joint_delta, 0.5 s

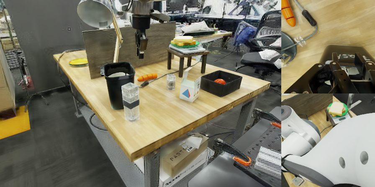R joints -3 21 14 -110 -7 137 -55, 636 116 216, 10 1 -100, -92 38 -9, 35. Camera 1 554 420, 73 -50 -46, -58 -82 -4

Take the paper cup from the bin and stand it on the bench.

R596567478539412611654480
